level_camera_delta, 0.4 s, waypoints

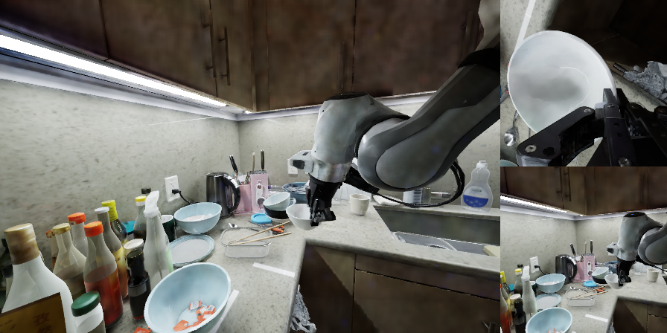R 176 241 468, -3 92 38, 8 38 -92, 5. Camera 571, -1 15 99, 100 5 0

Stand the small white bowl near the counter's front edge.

R361487411502497501495
